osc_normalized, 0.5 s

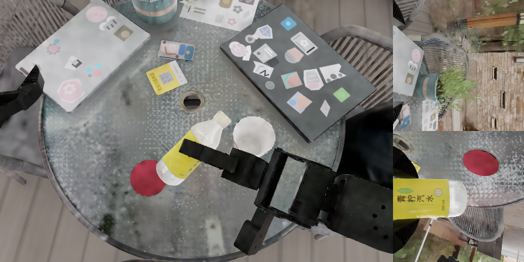R 334 7 155, 44 79 -43, -8 51 86, 57. L 478 328 240, 94 -26 -24, -27 -96 -1, 94. Camera 149 -4 739, 36 0 -93, 1 -100 0

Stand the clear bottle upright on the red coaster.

[-0.066, 0.275, -0.032, -0.382, -0.610, 0.357, 0.16, 0.000, 0.000, 0.000, 0.000, 0.000, 0.000, -1.00]
